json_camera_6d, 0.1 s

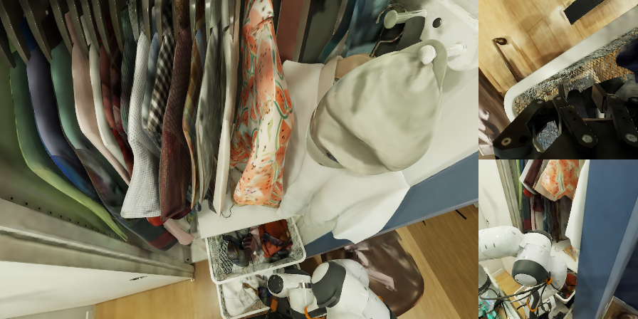R 262 677 1158, 35 52 78, -87 -13 47, 42. Camera 1036, 1 -48 -88
{"arm": {"position": [0.262, 0.677, 1.158], "rotation": [-0.346, 0.844, -0.410, -0.872, -0.128, 0.472], "gripper": 0.042}}

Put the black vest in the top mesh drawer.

{"arm": {"position": [0.264, 0.681, 1.168], "rotation": [-0.342, 0.849, -0.403, -0.878, -0.136, 0.458], "gripper": 0.039}}
